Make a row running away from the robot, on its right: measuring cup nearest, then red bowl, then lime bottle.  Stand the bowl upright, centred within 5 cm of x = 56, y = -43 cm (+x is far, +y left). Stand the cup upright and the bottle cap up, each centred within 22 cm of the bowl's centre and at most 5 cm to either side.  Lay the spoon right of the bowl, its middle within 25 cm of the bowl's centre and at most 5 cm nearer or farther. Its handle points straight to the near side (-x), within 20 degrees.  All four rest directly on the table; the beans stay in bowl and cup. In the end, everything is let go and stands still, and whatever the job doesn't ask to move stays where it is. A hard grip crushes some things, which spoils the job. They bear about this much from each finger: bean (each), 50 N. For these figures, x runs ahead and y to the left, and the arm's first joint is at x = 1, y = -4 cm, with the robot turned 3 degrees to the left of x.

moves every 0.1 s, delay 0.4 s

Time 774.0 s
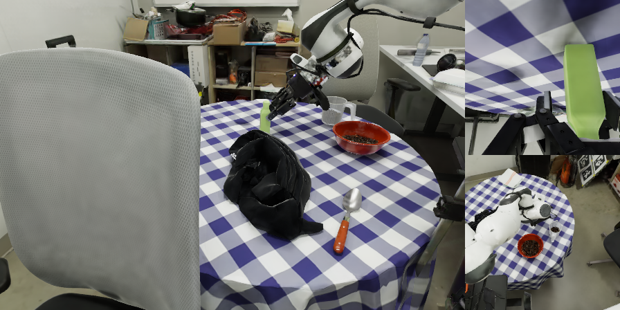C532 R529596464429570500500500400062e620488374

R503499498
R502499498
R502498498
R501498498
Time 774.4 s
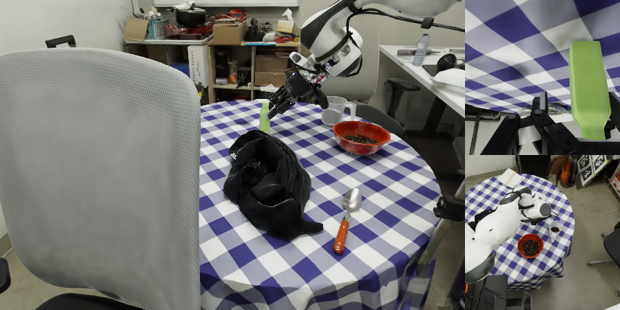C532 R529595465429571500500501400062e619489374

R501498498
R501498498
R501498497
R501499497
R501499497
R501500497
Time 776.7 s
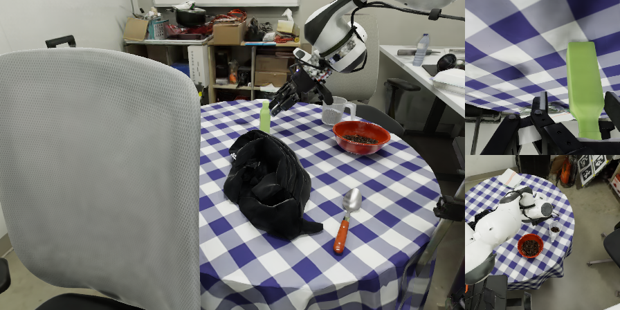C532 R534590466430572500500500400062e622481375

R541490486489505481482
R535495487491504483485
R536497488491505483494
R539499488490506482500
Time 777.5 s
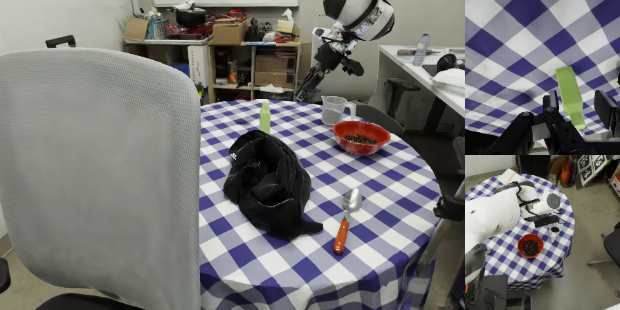C532 R560581463452587494483484403043e625461372

R536499490490506487500
R537499490489507488500
R537500490489508488500
R539501491489509490500
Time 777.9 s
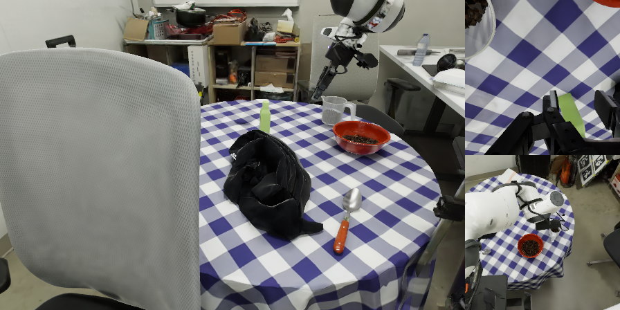C532 R572581461462592489472477407043e624457371

R539501491489509491500
R540502492488509492500
R527502494491506495500
R527504496491506497500
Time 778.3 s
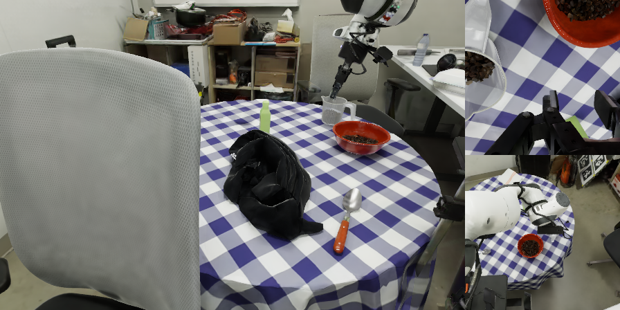C532 R584580459469593483461471413043e625456371

R529506497491507498500
R533509498490507499500
R524509500492506500500
R519512502493505501500
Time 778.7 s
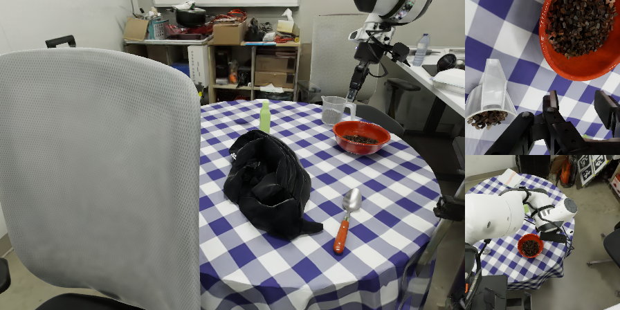C532 R597581455472593476450465421043e628455371

R513515503493504502500
R510517504494503502500
R507517505495503502500
R505516506496502502500
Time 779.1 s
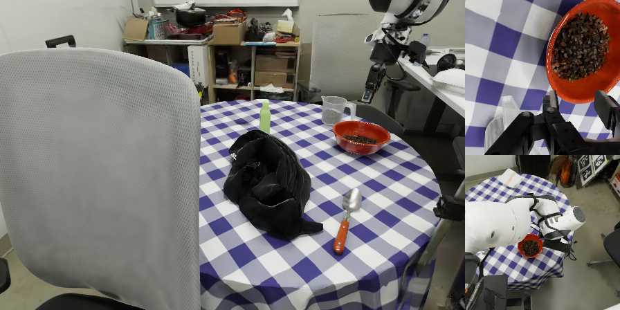C532 R610581452471591470443458429043e633456371

R499513507497501502500
R496512506497501502500
R494513506497501502500
R494514505497501502500
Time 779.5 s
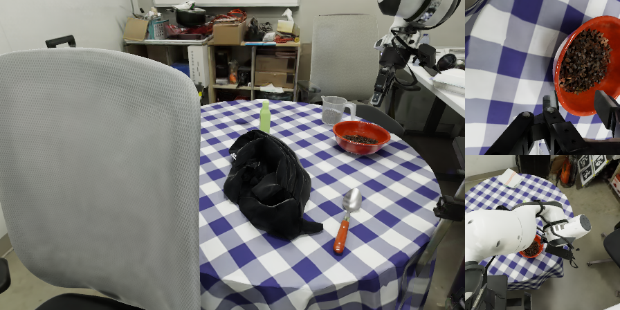C532 R615584451469589468440455434043e636458372

R495516505497500502500
R496516504497500502500
R495515505498500502500
R494512506
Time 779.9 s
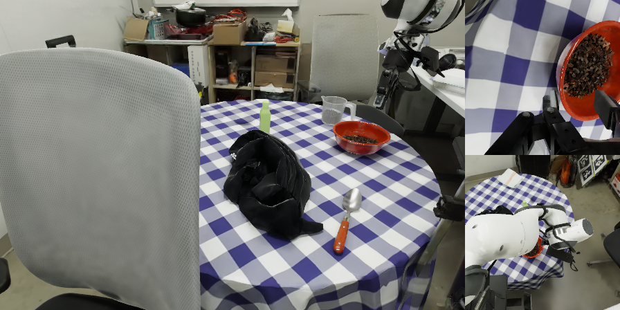C532 R616585451467588467439453436043e637461373

R493509506
R492508507
R491507507
R492506508
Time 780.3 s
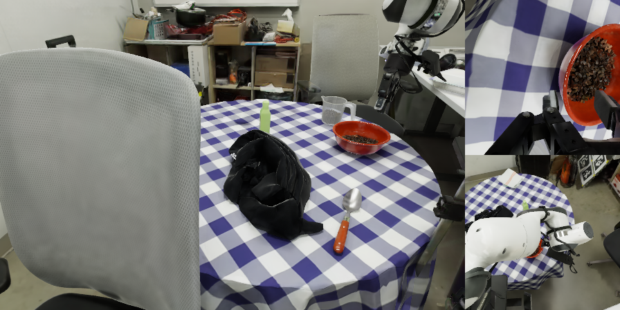C532 R617588450466587465438451438043e638463373

R493503510
R495499511
R497495509
R500495506
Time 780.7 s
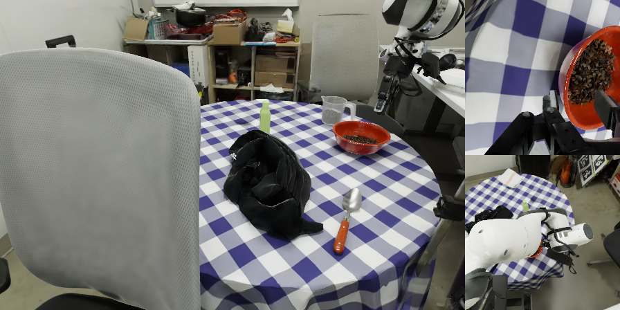C532 R616590449465586464439450439043e638465374

R501496502
R501498499
R501500498
R501500497
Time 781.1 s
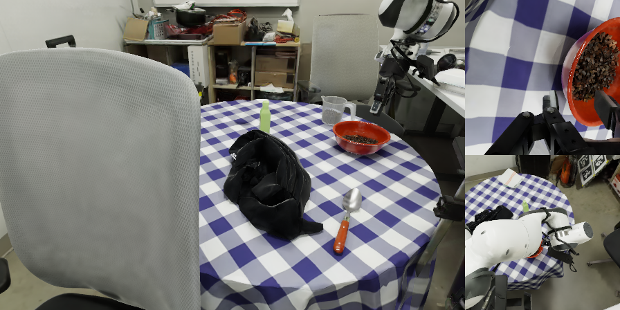C532 R615590452465587464440450437043e637467374

R501500497
R501500497
R501500497
R501500497
R501500497
R501500498
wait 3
